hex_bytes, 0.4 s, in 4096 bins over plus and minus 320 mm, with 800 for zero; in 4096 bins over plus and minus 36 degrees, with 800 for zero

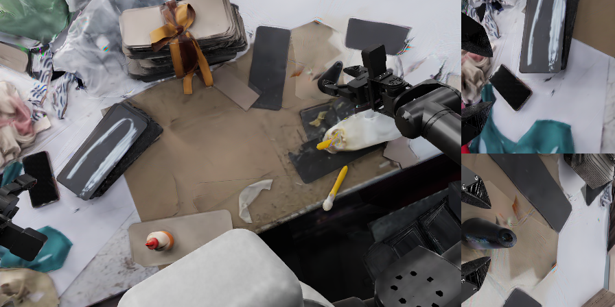R 314 951 462, -34 72 60, 87 -1 50, 70. L -495 817 85, -14 95 29, -55 18 -82, 65. Camera 1023, 0 97 23, 100 0 0

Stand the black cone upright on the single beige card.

80080082E8008008003E68008008008008008004C0
